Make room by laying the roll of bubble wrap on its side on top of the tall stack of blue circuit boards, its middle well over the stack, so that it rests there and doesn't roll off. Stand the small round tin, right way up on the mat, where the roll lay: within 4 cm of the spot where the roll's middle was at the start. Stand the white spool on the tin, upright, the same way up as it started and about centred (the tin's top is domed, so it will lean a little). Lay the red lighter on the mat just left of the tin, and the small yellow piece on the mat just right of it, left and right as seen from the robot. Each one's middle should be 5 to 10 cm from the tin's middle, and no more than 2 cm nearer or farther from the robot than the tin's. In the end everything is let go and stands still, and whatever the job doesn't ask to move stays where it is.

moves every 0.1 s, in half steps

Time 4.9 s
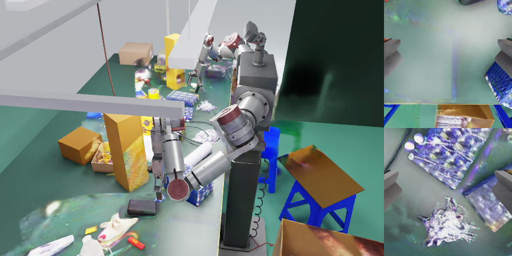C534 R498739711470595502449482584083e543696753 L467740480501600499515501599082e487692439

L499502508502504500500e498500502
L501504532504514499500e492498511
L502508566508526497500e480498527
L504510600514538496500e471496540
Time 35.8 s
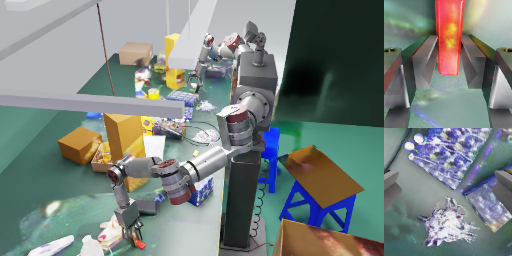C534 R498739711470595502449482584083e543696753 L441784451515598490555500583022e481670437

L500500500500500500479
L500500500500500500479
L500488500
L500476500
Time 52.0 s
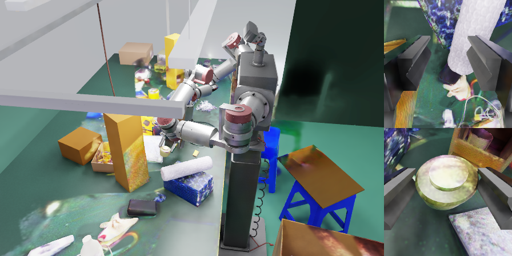C534 R468762579462553424408480533058e532726702 L482723541484596478557491419036e474671512

R705546517506460487490e533504574
R681538520506466487490e529502562
R641528522505474489490e521498546
R585516516503484493490e512498529
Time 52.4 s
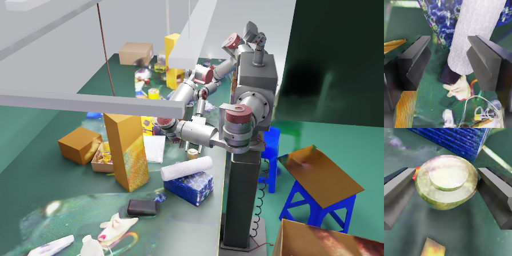C534 R502769582484558420401487510058e537726713 L482723541484596478557491419036e474671512

R533508507501494496490e506500511
R506500501
hold
hold
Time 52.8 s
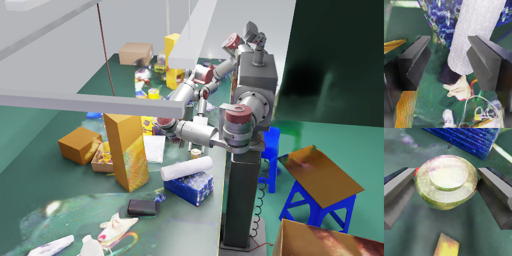C534 R504769582486558420401488509058e538726714 L482723541484596478557491419036e474671512

hold
R502510500
R502520500
R504524499
R504524499
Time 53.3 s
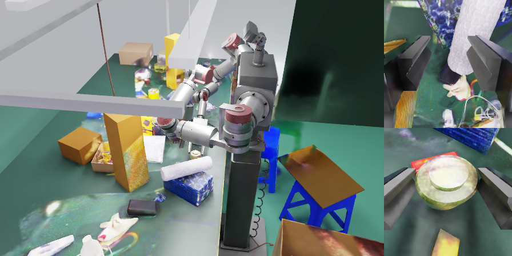C534 R504773583485558420401487509058e539727714 L482723541484596478557491419036e474671512

R504522499
R504522499e521512493
R502518500e523512493
R504514497
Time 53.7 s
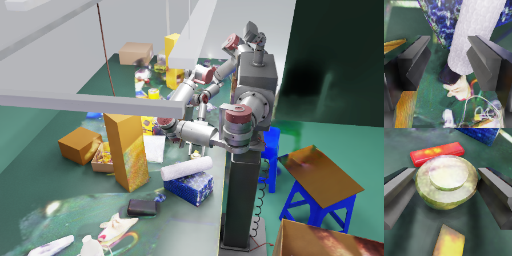C534 R504777583485558420401487509058e542729713 L482723541484596478557491419036e474671512

R502506498500500500525
R502502500500500500525
R502500500500500500521
R500500500500500500505
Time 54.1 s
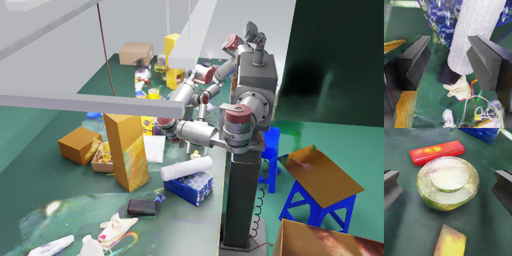C534 R504778583485558420401488509082e542729713 L482723541484596478557491419036e474671512

hold
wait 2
R500486500
R500476500
R500472500
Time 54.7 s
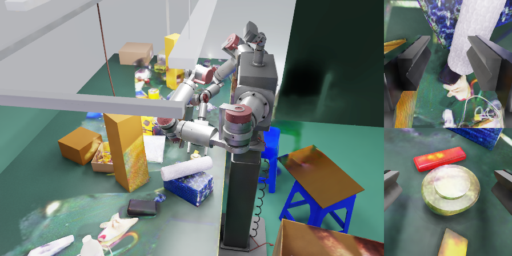C534 R505775582486558420401488509082e542729713 L482723541484596478557491419036e474671512

R498472500
R498472500
R498476500
R498480500
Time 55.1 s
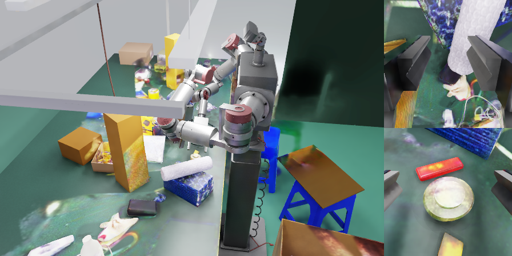C534 R505770582486558420401488509082e540728713 L482723541484596478557491419036e474671512

R498480500
R500488500
hold
hold
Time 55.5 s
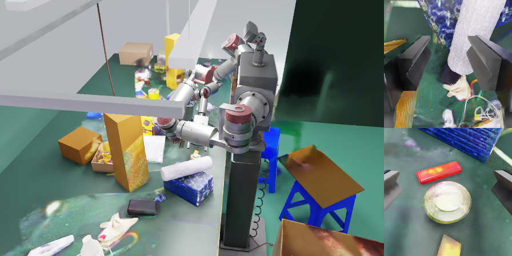C534 R505768582486558420401488508082e540727714 L482723541484596478557491419036e474671512

hold
R484496518502502500500e499496510
R447480566506508499500e493484535
R407454625510512501500e485466567
R386426674515514504500e485446591
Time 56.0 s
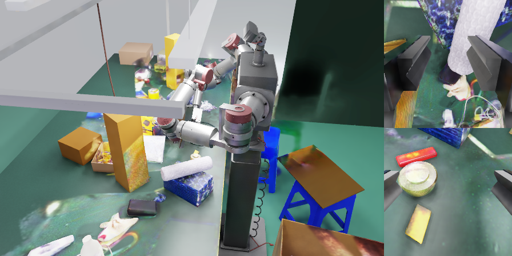C534 R493761600482562424402488513082e538723722 L482723541484596478557491419036e474671512

R394400701518512510500e489432603
R421386705518508514500e497424604
R450388689520506515500e505424594
R475408651518504514500e509434574
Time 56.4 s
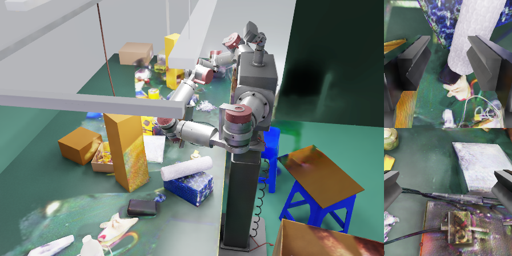C534 R479739638473569433404477516082e537709740 L482723541484596478557491419036e474671512

R489442594512502510500e509456545
R496478539505502503500e505482520
R499496508
hold
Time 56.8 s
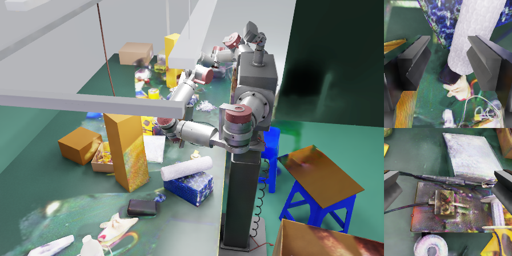C534 R478733646470571436405473516082e539705745 L482723541484596478557491419036e474671512

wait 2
R489538522505508489500e505510495
R479632576513530466500e522532485
R499710617523544446500e539548478
R527688601521534450500e535542479
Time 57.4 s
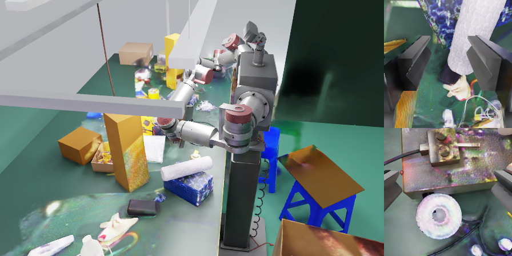C534 R476761663477584450406495534082e543710742 L482723541484596478557491419036e474671512

R526588543511514476500e516520488
R509520505501504496500
hold
hold
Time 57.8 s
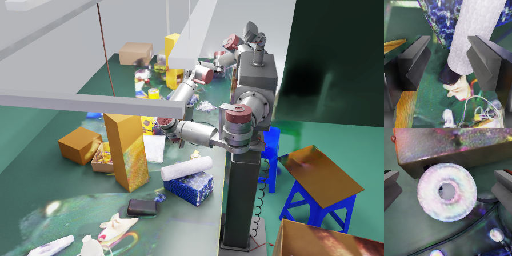C534 R478768666481586453407500538082e545712741 L482723541484596478557491419036e474671512

hold
hold
R500510500
R500520500
R500526500
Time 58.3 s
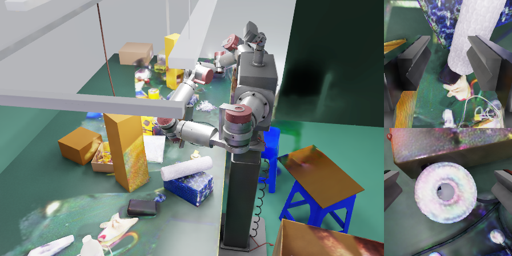C534 R478770666480586453408499538082e546713741 L482723541484596478557491419036e474671512

R500526500
R502524500
R502524500
R500522500
